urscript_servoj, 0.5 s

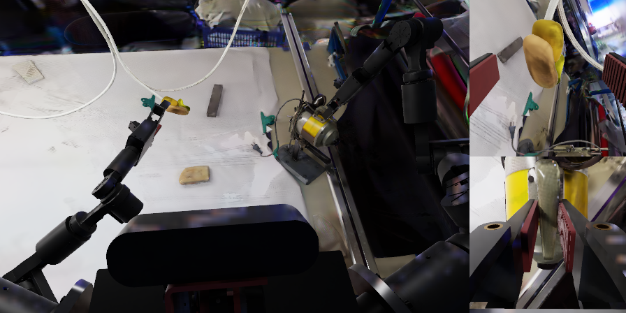R joints -58 55 119 -93 50 119 -20, 611 -375 341, 27 20 -94, 58 -81 0, 17. L joints 65 94 -59 -110 35 66 -116, 601 173 390, 93 -24 -27, 13 -46 88, 85. Camera -126 -12 1054, 63 -4 -78, -7 -100 -1
servoj([-1.0104, 0.9535, 2.0796, -1.6223, 0.8651, 2.0841, -0.3464]) # right
rq_move(205) # right
servoj([1.1412, 1.6348, -1.0371, -1.9191, 0.6062, 1.1545, -2.0189]) # left
rq_move(2) # left

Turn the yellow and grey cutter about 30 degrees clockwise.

servoj([-0.9728, 0.9921, 2.0516, -1.6465, 0.7792, 2.0984, -0.2000]) # right
rq_move(255) # right
rq_move(0) # left
